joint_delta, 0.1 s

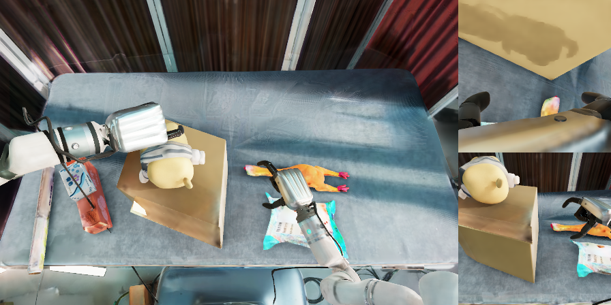R joints 34 -102 13 -72 -78 67 -1, 466 -113 116, 28 71 -64, 86 10 50, 105, tips -1 68 139, -7 160 142, -16 79 91, -33 80 78, -49 79 65. L joints -74 -49 1 -71 128 52 -16, 519 148 328, 43 6 -90, 26 -96 6, 104, tips -9 66 144, -5 158 149, 11 78 90, 26 80 78, 42 87 67. Camera 180 -25 856, 47 1 -88, -3 -100 -2

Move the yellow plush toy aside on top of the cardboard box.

L498496501502501497502500
